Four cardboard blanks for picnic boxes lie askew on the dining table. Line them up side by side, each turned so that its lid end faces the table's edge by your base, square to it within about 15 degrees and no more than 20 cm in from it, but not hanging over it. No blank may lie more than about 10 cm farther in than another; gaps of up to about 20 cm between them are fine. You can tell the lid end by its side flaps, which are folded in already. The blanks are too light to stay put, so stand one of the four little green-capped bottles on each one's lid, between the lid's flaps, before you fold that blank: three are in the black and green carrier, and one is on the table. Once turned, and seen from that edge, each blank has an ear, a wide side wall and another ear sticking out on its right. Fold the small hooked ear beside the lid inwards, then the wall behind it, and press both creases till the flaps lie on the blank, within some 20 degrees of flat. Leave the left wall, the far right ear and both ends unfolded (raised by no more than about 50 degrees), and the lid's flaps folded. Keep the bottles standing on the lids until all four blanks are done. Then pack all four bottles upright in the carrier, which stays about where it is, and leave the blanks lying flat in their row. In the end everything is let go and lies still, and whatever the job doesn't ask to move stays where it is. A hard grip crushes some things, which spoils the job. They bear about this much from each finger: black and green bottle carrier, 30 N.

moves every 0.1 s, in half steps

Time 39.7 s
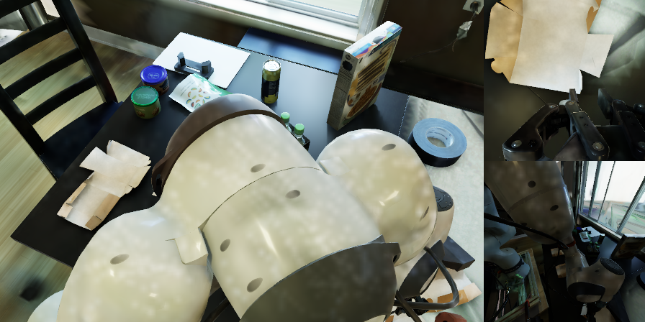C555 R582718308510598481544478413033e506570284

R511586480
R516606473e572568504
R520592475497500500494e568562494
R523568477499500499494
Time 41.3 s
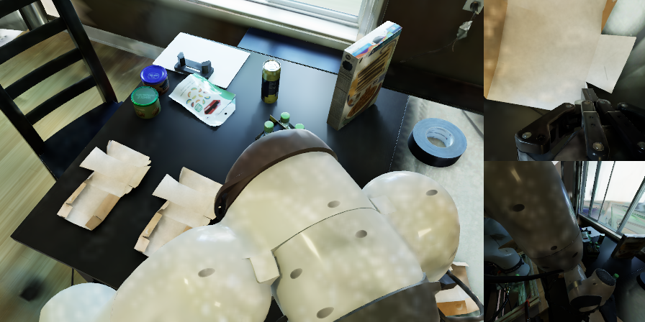C555 R579735308506598479527478406002e517579283

R415484579499586501497
R412484590500598500497
R421484602500606500497
R429486607499612501497
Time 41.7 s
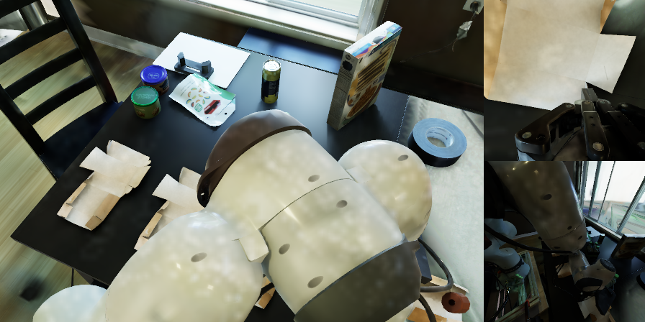C555 R567734322496598479479478405002e514579289

R447488609499616501497
R464492609499618501497
R484500603499618501497
R498506598500618503497
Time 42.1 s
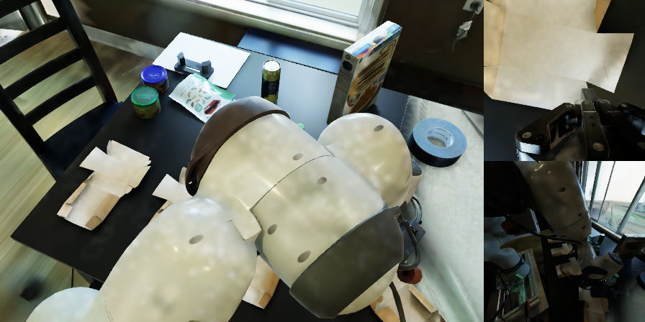C555 R561732338485598484429478433002e512580295

R514510585500616503497
R524512575500612503497
R531512559500606503497
R535510547499600501497
